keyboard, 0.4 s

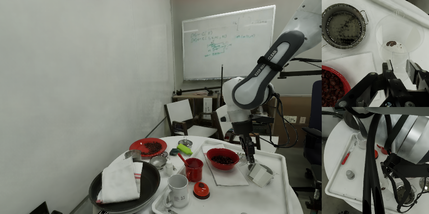R 347 397 571, 16 95 -28, -23 -24 -94, 26. Camera 546, -2 25 97, 100 6 0

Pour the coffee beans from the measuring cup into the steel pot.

> r13 w6 i4 q18 j11 x25
